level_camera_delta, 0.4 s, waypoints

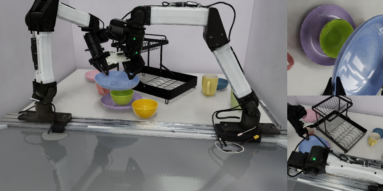R -56 290 928, -17 89 41, 35 45 -82, 36. L -178 348 1116, 38 89 -25, 56 -43 -70, 6. Camera 498, 0 38 92, 100 0 0

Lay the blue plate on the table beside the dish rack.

R499504500499500499500 L511502500499500493494
